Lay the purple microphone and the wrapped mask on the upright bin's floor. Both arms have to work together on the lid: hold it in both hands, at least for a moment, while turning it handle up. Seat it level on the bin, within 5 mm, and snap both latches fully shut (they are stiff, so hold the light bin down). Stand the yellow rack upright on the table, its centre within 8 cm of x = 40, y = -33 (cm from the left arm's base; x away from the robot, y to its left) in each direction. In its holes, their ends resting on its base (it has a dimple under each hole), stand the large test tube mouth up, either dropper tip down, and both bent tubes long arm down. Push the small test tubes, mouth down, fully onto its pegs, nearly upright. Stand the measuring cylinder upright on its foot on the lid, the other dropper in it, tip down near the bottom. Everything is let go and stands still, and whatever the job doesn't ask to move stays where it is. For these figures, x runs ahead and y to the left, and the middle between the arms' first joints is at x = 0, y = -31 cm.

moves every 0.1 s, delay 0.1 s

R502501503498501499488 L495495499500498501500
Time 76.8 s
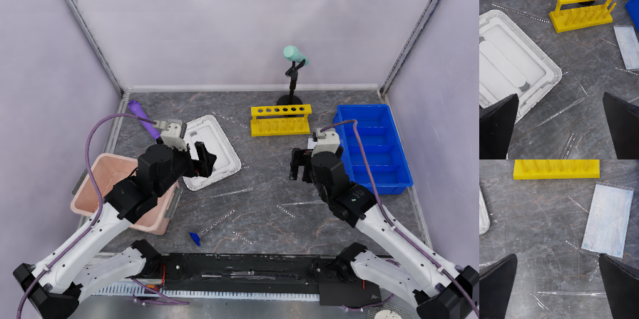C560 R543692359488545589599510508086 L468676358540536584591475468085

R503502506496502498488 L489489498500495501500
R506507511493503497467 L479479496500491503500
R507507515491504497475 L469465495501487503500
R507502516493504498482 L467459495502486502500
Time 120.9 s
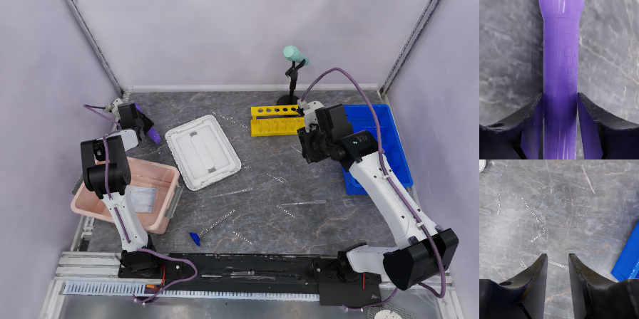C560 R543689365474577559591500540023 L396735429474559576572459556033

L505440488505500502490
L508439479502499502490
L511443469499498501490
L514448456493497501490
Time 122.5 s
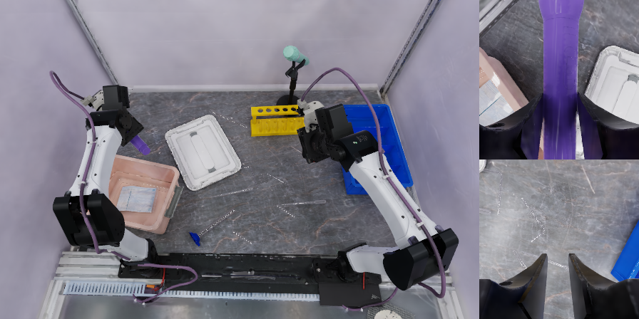C560 R543689365474577559591500540023 L404693384461577550569488572033

L500479448490496509490
L499481447490496510490
L498483450491496510490
L497486447490496511490
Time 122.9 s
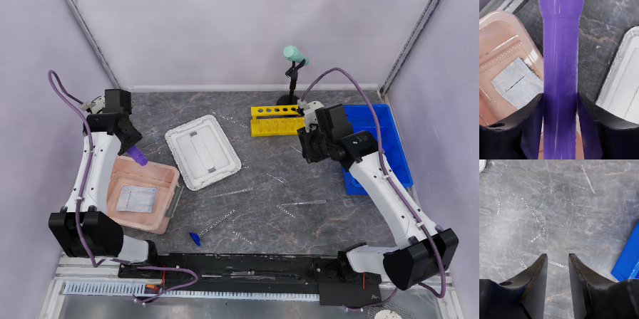C560 R543689365474577559591500540023 L406688372455579543568499573033

L496491444489496512490
L496496445488497512490
L496501448488497511490
L495502455490497510490
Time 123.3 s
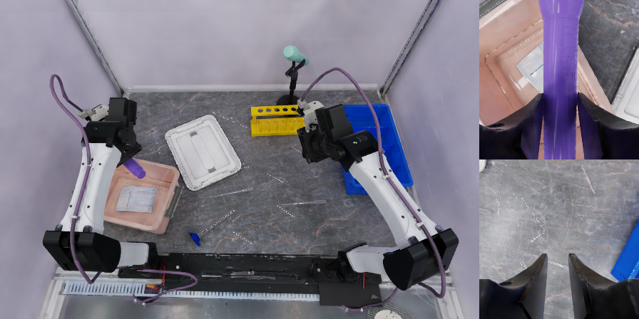C560 R543689365474577559591500540023 L407686359449577537568510573033

L495502462492497509490
L495501467493497508490
L495500472494497508490
L494499475495497507490
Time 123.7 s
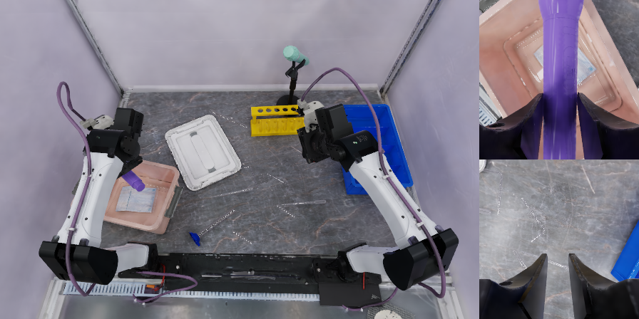C560 R543689365474577559591500540023 L407686350445577533567517572033

L494500480496498506490
L494500481496498505490
L494499482497498505490
L495499482496498505490
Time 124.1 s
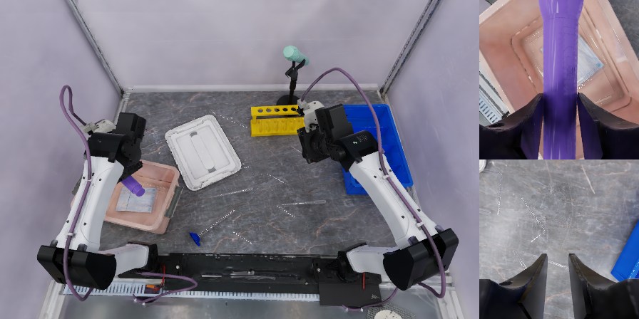C560 R543689365474577559591500540023 L407687347443576531566520573033

L496500481496498506490
L495500483496498505490
L494500486497499505490
L493498488497498505490
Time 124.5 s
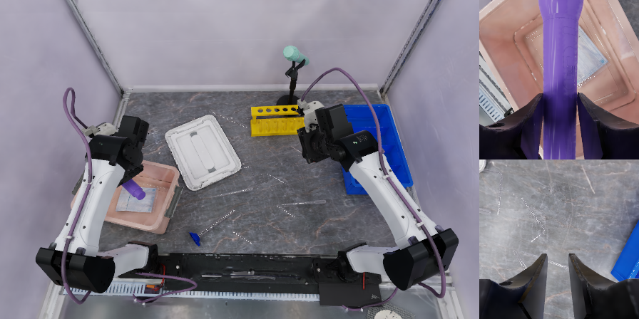C560 R543689365474577559591500540023 L408687344443576530566521572033

L493498490498498505490
L493498491497499505490
L494498491497499505490
L495498492497499504490
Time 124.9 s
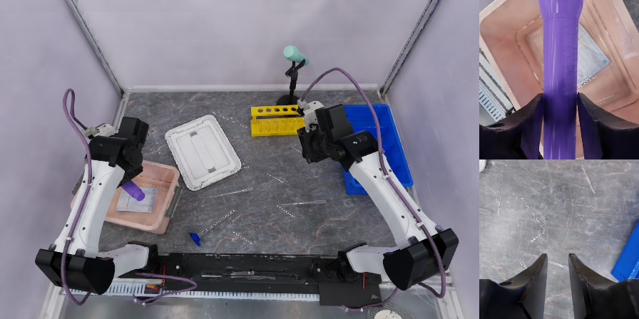C560 R543689365474577559591500540023 L407687343442576530565522573033

L496499494498499503490
L497499496
L499500498
hold
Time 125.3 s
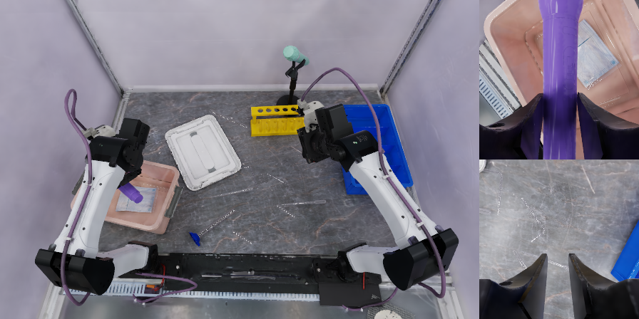C560 R543689365474577559591500540023 L406687342439574527564525573033

hold
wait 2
L501504501
L501508501
L501517502
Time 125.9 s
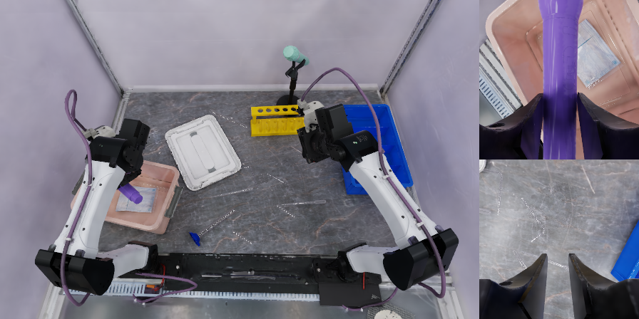C560 R543689365474577559591500540023 L406687341438574527563526573033

L501523505
L502528507503499499490
L502530509504499499490
L502532510505499499490
